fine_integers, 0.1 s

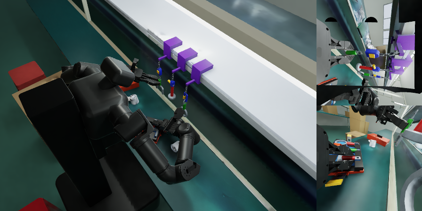R 260 -24 47, -12 76 -63, 43 -54 -73, 18. L 415 158 201, 68 -69 -24, -71 -70 0, 18. Camera -234 -789 1292, 37 54 -76, 82 -57 -1
26017,-2415,4698,-21907,-5575,-1015,1822,41479,15777,20124,19922,-8311,15506,1800

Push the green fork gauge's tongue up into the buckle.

26014,-2408,4702,-21901,-5590,-1033,0,41485,15787,20109,19926,-8315,15516,0
